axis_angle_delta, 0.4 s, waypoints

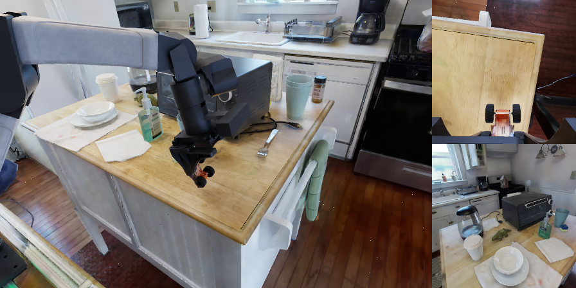R 350 -270 85, 2 -23 -97, -100 -7 0, 52. Camera 7 -555 423, 70 46 -54, 52 -85 -5

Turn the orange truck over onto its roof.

position: 0.5 -4.7 -2.6; rotation: 0.96 0.19 0.19 3.6; gripper: 4.8
